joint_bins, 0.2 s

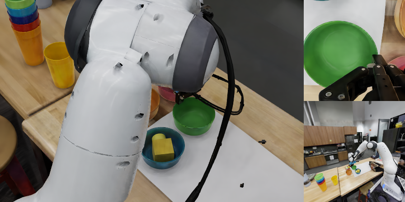R joints 9 30 11 -110 -10 140 36, 591 208 67, 0 0 -100, 18 98 0, 3. Camera -161 -266 965, 56 42 -71, 60 -80 0

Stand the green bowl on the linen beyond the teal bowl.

128 128 128 128 128 128 128 64
